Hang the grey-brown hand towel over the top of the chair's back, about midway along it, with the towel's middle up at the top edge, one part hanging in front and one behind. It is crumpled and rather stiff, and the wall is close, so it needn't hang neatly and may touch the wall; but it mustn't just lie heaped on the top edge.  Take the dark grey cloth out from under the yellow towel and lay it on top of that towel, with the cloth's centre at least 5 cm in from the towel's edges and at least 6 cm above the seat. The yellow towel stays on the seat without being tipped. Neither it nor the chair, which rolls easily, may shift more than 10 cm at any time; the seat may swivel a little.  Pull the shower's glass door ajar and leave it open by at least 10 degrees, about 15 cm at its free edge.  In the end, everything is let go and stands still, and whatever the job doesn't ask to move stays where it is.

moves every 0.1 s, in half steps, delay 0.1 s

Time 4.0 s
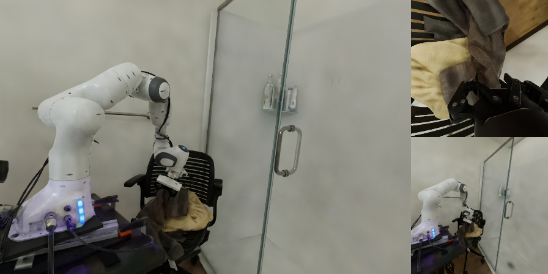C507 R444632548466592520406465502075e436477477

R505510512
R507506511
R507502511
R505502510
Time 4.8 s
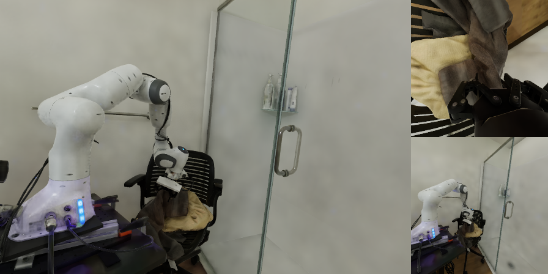C507 R444634549467592521406466502075e436480477

hold
hold
hold
hold
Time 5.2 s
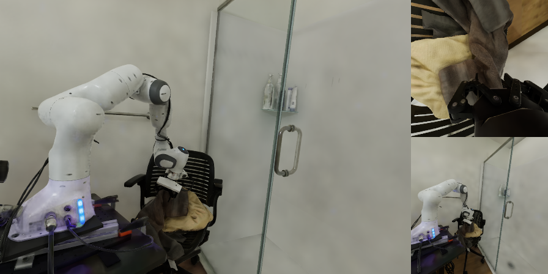C507 R444634549467592522406466502075e437480477

hold
R498504502
R496510502
R494516504
R496518504
R496520504
R496520506
R496520506
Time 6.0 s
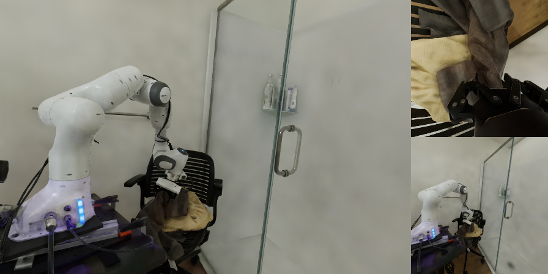C507 R443636550466592521406465502075e437482478

R496518506
R496518506
R496520506
R493520508
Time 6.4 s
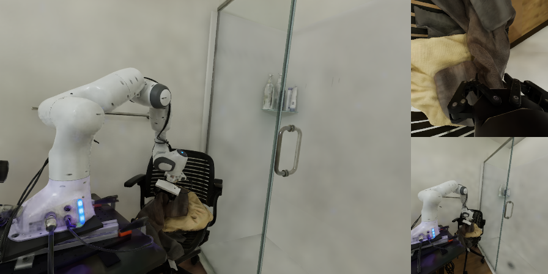C507 R442638550466592522406465502075e437484478

R495520508
R493520508
R496520506
R494522506
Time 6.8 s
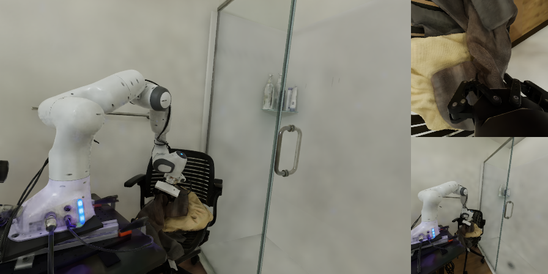C507 R441641551466592522406465502075e437486479

R496520506
R493520508
R493520508
R493522508
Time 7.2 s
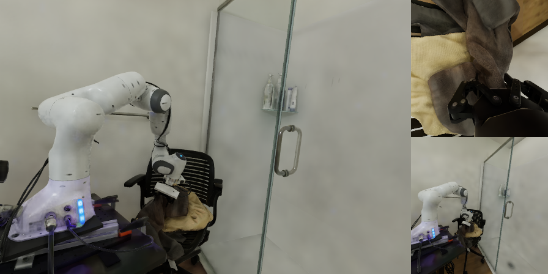C507 R441643551466591522406465502075e437488480

R494520506
R494520506
R494522506
R493522508
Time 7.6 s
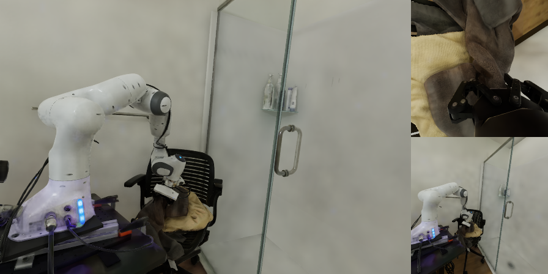C507 R440645552466591522407465502075e437490480

R493520508
R493520508
R500500500500500500500
hold
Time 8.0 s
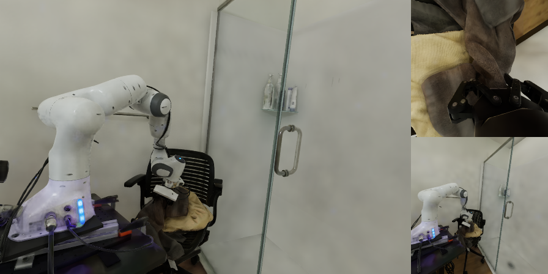C507 R439647552466591522407465502075e437492481

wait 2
R500500500500500500460
R500500500500500500460
R500500500500500500460
R502504498500500500460
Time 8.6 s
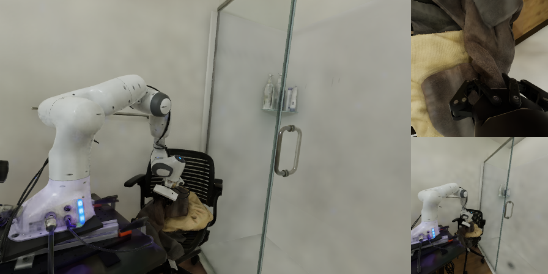C507 R439646552466591522407464502063e437491481

R502506498500500500460
R504506498500500498460
R504506498500500498460
R504506498
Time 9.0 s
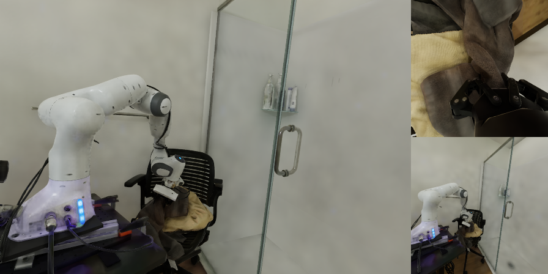C507 R439646553465591523407464502060e438491480

R504506496
R504506496
R504506496
R504506496
R504506498
R504506498
R504506498
R504506498
R504506498
R504506496
R504506498
R500494474
R498480450
R493462423
R491446399
R488422389494498502490
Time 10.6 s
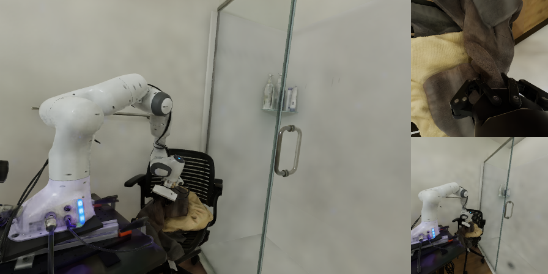C507 R439645550467591525406465502060e440489478

R484404391494498502490
R483388409494498502490
R483374429
R488364449
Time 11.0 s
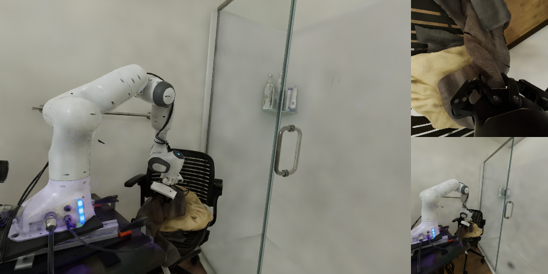C507 R439637540466591524407464503059e443480473

R489360463
R492360477
R497360488494500504490
R502364494492500503490
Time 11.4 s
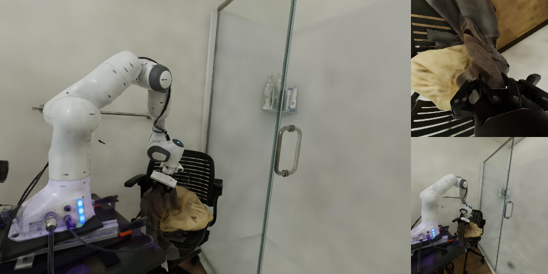C507 R439619538467591525406466500059e438464467

R506368498492500503490
R508372501492502501490
R506376500492502501490
R506378500492502501490
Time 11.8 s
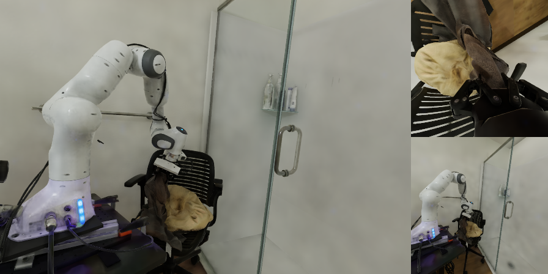C507 R442603542466591526406465500059e433454461

R506378500490502501490
R508378503492502501490
R510376505492502501490
R513378509500502506490
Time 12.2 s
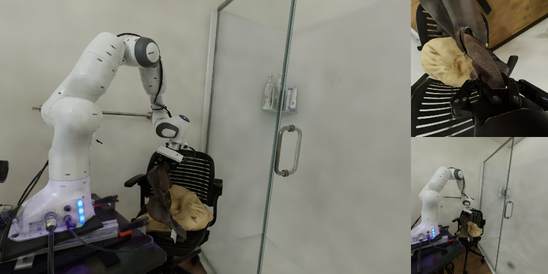C507 R444588545466591525406465500059e428446456

R515378513505502508490
R519386513517502513490
R521390516527504520490
R519398515536502523490
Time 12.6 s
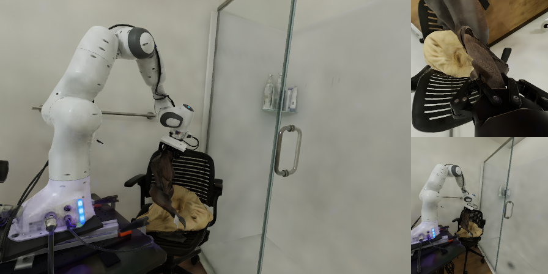C507 R448572550464588531407463499059e425441450

R519402515542498525490
R517406517544498525490
R515406521546498523490
R514404523548498524490
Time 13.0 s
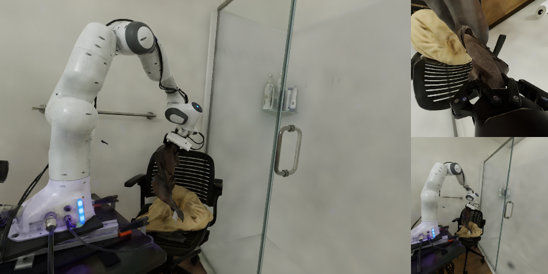C507 R452561553456575550412454491059e427439445

R512402525548496524490
R514402535548498526490
R517404545546500527490
R519416564540504529490
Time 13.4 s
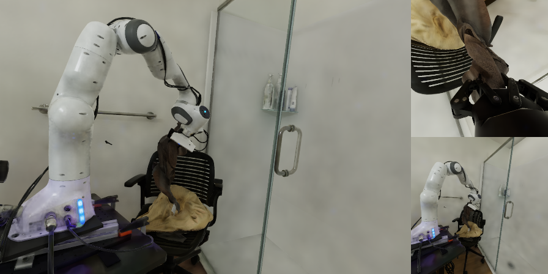C507 R456549557449556566417448480059e430439442

R520432580532506530490
R513454567522504526490
R511466571516504525490
R509472571512504525490
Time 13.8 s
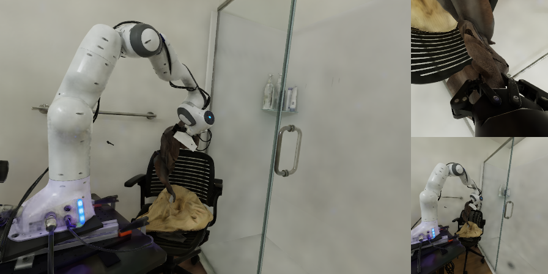C507 R460541566448539576422442476059e435442443

R511472569510504525490
R506474553507502521490
R507476545505502520490
R503474540505502520490
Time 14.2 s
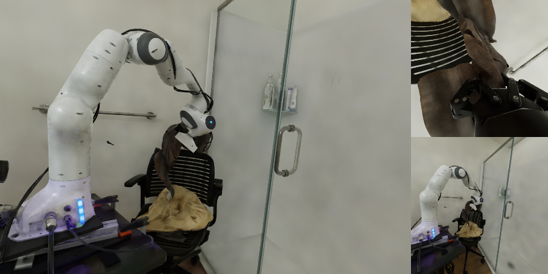C507 R462539575448532579426438476059e439447447

R501472538505502518490
R500474534503500518490
R498474530503500516490
R496476528503500516490
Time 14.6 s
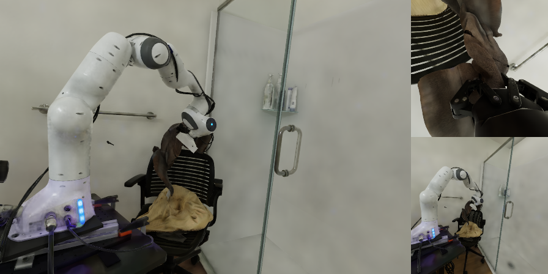C507 R463539579449528581428435477059e441449448

R496476528503500516490
R494476526501498516490
R494478524501498514490
R493478518501498512490
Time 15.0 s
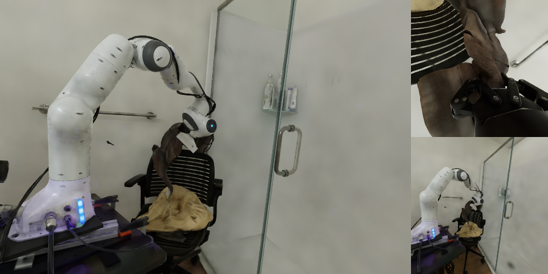C507 R464538582449525582429433477058e442451450

R489480513501496512490
R487480509499496510490
R487480507499496510490
R487480507499496510490
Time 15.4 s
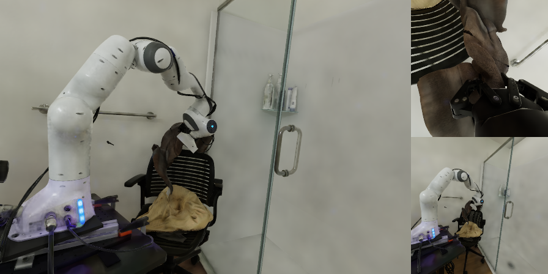C507 R465538583449524583430432477058e443452450

R487480507499496510490
R490484505499496508490
R494490502
hold
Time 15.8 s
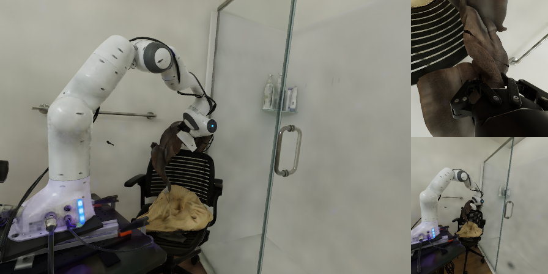C507 R463535584447522582433430476058e443452450

hold
R502504496
R502504498
R500504498
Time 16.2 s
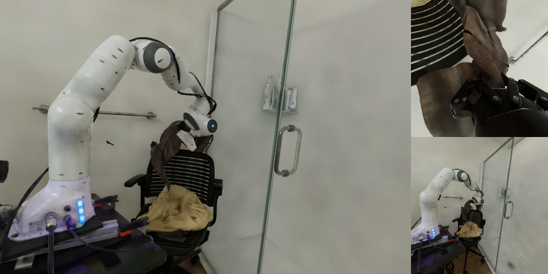C507 R463535584447522582434429476058e443452450

hold
hold
hold
hold
hold
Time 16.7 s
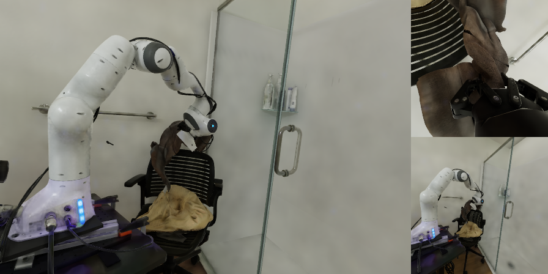C507 R463535584447522582434429476058e443452451

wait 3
R506500523
R511498543
R515498563500502502490
R520500578
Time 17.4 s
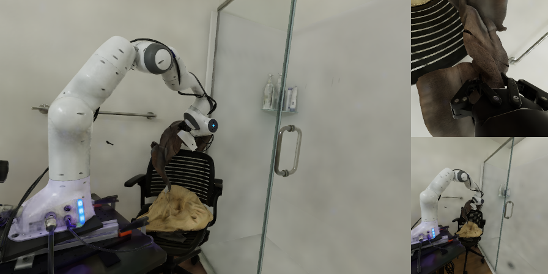C507 R464535586446522581434429475058e443453452

R524502586500504504490
R526504590502506504490
R528504590502506504490
R530504590502506502490
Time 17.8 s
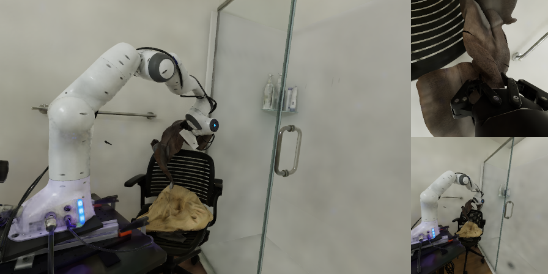C507 R465534596446520582435428475058e445459457

R525504568
R525502564
R526502560
R524500558500506502490
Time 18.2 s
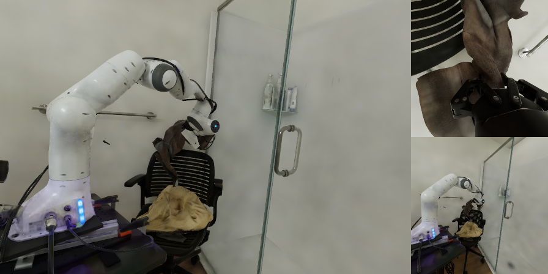C507 R467534605446519582435428474058e446466462

R521502546
R519502541
R518504535
R518502533
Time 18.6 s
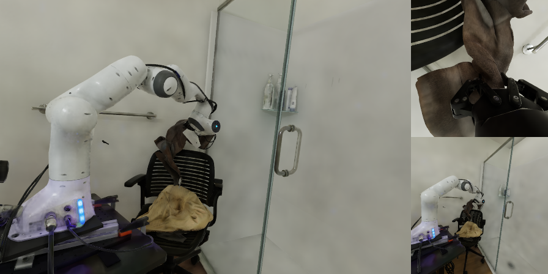C507 R469534611446518582436428474058e447471465

R518502533
R518502531
R518502531
R520502532498506502490
